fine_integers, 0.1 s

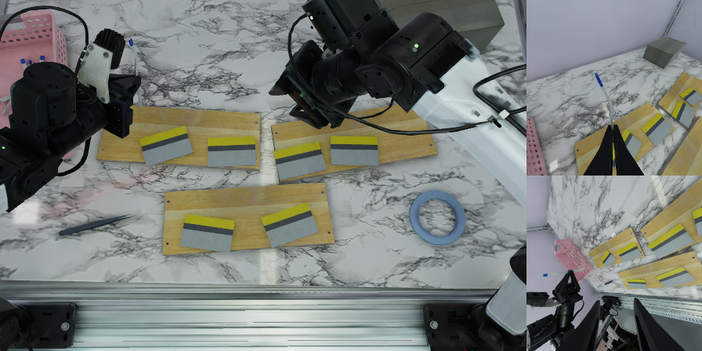R 314 -52 245, 18 51 -84, -50 -69 -53, 41. L 369 185 191, 75 -45 -49, -49 -87 5, 5. Camera 8 -10 849, 30 -1 -95, 0 -100 1
31393,-5194,24540,-24614,7322,-358,4103,36930,18496,19097,24124,-5956,13880,456

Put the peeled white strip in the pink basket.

31727,-14011,24495,-26140,6060,-3226,4230,37118,27326,16522,27217,-4514,10126,0
